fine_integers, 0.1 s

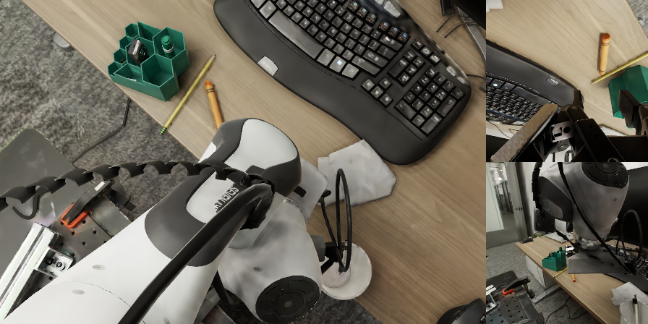R 545 6 154, 35 51 -78, -82 58 1, 43. Camera 408 -121 1052, 13 13 -98, 71 -70 0
54472,554,15448,-11538,22358,4143,4297

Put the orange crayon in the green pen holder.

55024,3474,13009,-11905,22067,4269,4303
